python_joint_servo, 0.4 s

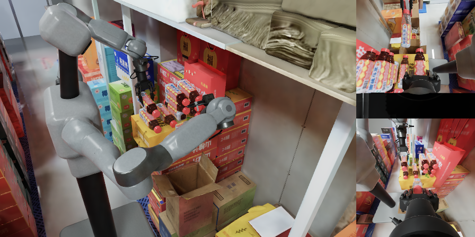R joints 61 17 -81 87 57 -19 -83, 460 -221 765, 5 75 -66, 100 -3 4, 38. L joints 75 67 -52 -114 -94 20 50, 361 93 730, 3 -35 -93, -100 -9 0, 56. Camera -7 -1054 1428, 36 75 -55, 90 -43 0
right.servo_j([1.070, 0.305, -1.409, 1.526, 0.987, -0.331, -1.451])
right.gripper.move(0.038)
left.servo_j([1.301, 1.174, -0.901, -1.984, -1.645, 0.357, 0.873])
left.gripper.move(0.056)

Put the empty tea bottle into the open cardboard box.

right.servo_j([1.141, 0.381, -1.513, 1.532, 0.936, -0.306, -1.434])
right.gripper.move(0.026)
left.servo_j([1.344, 1.189, -0.901, -2.002, -1.649, 0.351, 0.820])
left.gripper.move(0.038)
